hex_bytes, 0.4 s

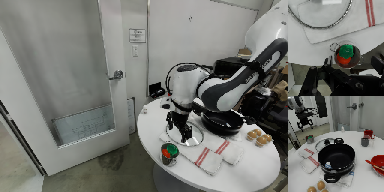R 164 432 421, 4 100 4, 46 1 -89, 84. Camera 582, 0 45 89, 100 -1 0

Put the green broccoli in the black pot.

77587290B7C77C97B0000
